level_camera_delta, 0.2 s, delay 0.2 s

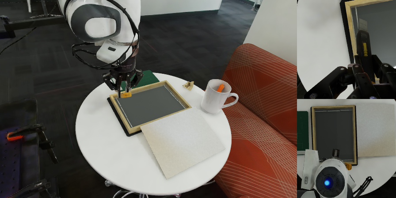R -52 438 504, -2 100 3, 95 0 32, 25. Camera 551, 6 67 74, 100 -9 0

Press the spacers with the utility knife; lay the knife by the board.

R505516502496502499475
